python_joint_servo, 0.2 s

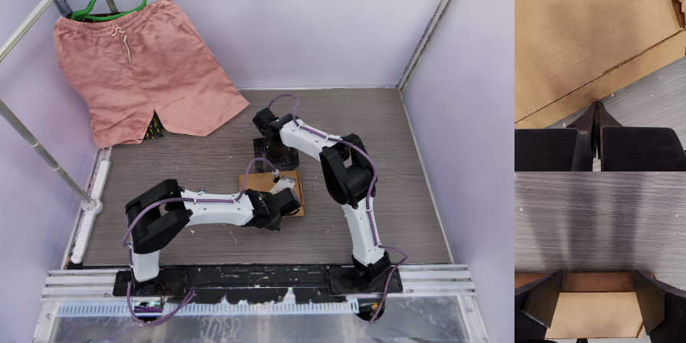R joints 33 125 96 -48 8 29, 367 -67 24, 24 1 -97, 7 -100 1, 85. L joints -68 109 66 -24 -20 -38, 184 -47 20, 45 -21 -87, -43 -90 0, 0. Camera -170 -9 944, 50 0 -87, -1 -100 -1
right.servo_j([0.582, 2.190, 1.674, -0.844, 0.134, 0.504])
right.gripper.move(0.085)
left.servo_j([-1.183, 1.904, 1.156, -0.421, -0.353, -0.666])
left.gripper.move(0.000)

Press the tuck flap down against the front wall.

right.servo_j([0.580, 2.197, 1.687, -0.862, 0.126, 0.498])
left.servo_j([-1.160, 1.932, 1.205, -0.432, -0.353, -0.634])
